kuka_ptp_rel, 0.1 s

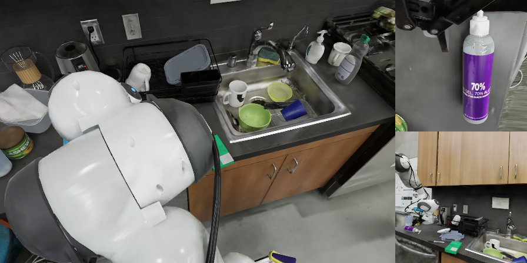R joints 22 15 -11 -124 66 127 53, 533 250 211, -1 71 -71, -100 -1 0, 89. Camera 0 19 927, 57 -21 -79, -34 -94 1

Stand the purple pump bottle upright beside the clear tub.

PTP_REL {A1 0.32, A2 1.16, A3 0.52, A4 0.52, A5 1.06, A6 0.75, A7 -0.48}
